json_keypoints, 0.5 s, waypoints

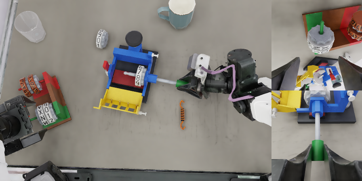R 299 -63 81, 21 92 -34, 98 -22 1, 22. L 177 353 126, 28 6 -96, 87 42 27, 78. Camera 14 6 891, 31 8 -95, 3 -100 -7
{"right": {"points": [273.8, -173.0, 122.3, 278.2, -58.4, 81.1, 319.3, -67.6, 81.5]}, "left": {"points": [144.3, 346.1, 241.2, 220.0, 373.5, 139.5, 134.7, 332.3, 112.6]}}

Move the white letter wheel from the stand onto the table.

{"right": {"points": [274.0, -172.9, 122.5, 280.4, -58.8, 81.4, 317.4, -67.1, 81.7]}, "left": {"points": [162.8, 355.7, 196.3, 238.1, 381.7, 94.1, 151.9, 343.0, 67.8]}}
